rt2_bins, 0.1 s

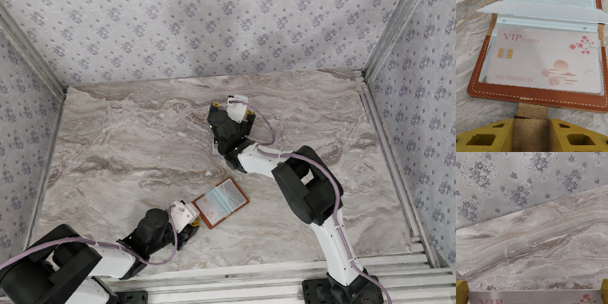R 541 -53 107, 94 -12 -33, -19 -96 -20, 84. L 219 85 14, 51 -61 -61, -77 -64 0, 20. Camera -40 -20 913, 47 -1 -88, -6 -100 -2

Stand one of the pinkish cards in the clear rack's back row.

0 128 129 127 123 128 129 41 128 128 128 128 128 128 208
